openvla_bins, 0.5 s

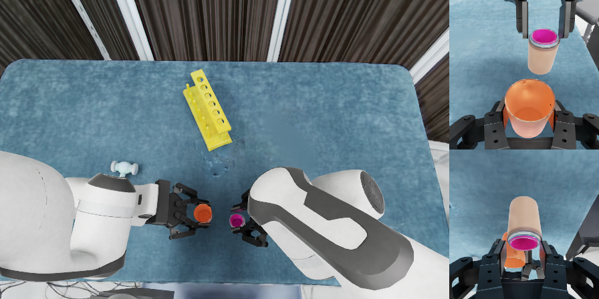R 32 163 700, -59 30 75, -1 92 -38, 37. L -53 165 759, 83 23 51, 0 92 -40, 41. Camera 849, -2 -39 -92

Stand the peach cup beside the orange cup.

128 135 146 127 128 128 1 128 128 128 128 128 128 4
